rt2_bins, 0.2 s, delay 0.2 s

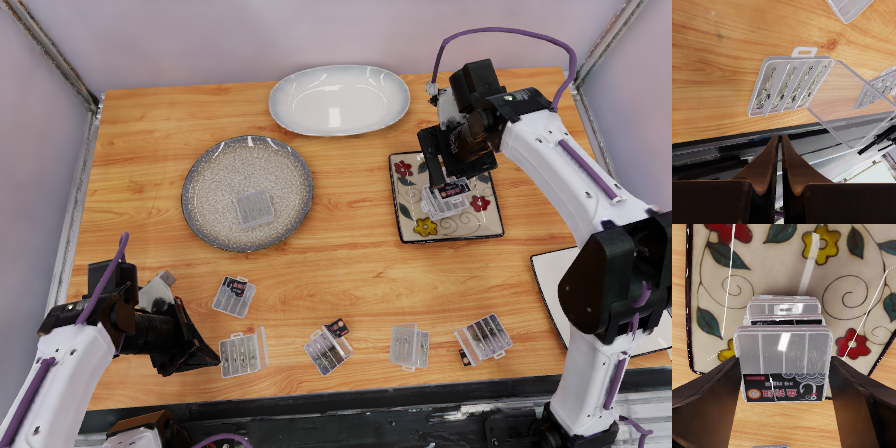R 450 -181 99, 31 10 -94, 30 -95 -1, 65. L 139 245 55, 9 -45 -89, 47 -77 43, 0. Camera 50 43 795, 40 -1 -91, -2 -100 0

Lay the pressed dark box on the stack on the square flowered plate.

0 128 128 125 128 128 128 106 128 128 128 128 128 128 255
